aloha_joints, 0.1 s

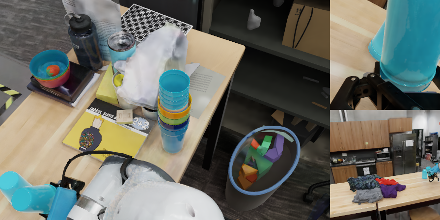R joints -77 26 40 -128 143 149 -23, 331 548 79, 16 89 -44, 91 4 41, 74. Camera 145 159 910, 54 20 -82, 35 -94 0
[-1.339, 0.455, 0.693, -2.241, 2.490, 2.605, -0.399, 0.84]

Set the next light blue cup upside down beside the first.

[-1.381, 0.627, 0.738, -2.132, 2.285, 2.649, -0.136, 0.60]
